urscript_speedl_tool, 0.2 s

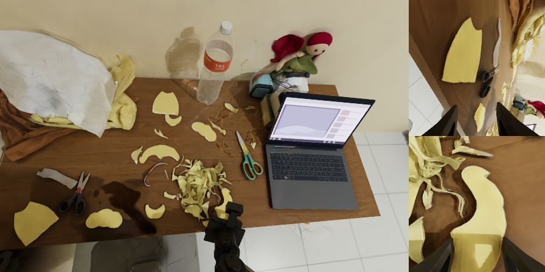R 161 674 -12, 14 80 59, 97 1 -24, 50. L -389 626 -112, 18 50 85, 11 -86 49, 39. Camera 693, 14 92 36, 99 -15 0

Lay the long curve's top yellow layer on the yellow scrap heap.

speedl(in_tool([0.004, 0.001, 0.000, 0.00, 0.00, 0.00]), a=5) # right
rq_move(128) # right
speedl(in_tool([0.000, 0.000, 0.000, 0.00, 0.00, 0.00]), a=5) # left
rq_move(140) # left
